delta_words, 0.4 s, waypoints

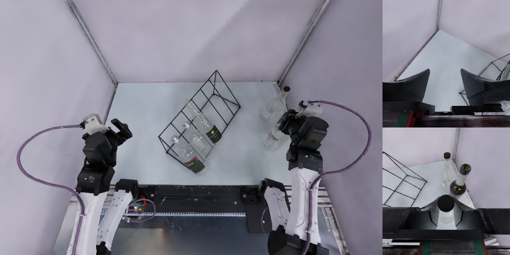R 396 596 385, 24 28 93, 97 1 -26, 33. L -329 592 342, -29 25 92, 90 -25 35, 86. Camera 856, -2 86 51, 100 2 0

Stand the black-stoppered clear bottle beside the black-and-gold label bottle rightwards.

R right 61 down 17 near 24 tipnear 1 cw 17 tipright 1 close 33 L right 0 tipaway 0
